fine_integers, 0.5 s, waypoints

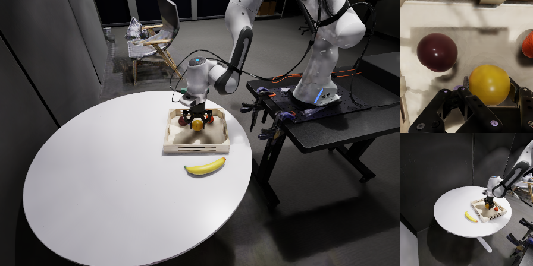R 592 -21 30, 1 0 -100, -98 22 -1, 56. Camera 774 725 701, -18 -71 -68, -97 25 0
59220,-2091,2965,-19563,24509,-84,5610

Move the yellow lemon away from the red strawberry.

58925,-2127,5269,-19631,24567,88,1634
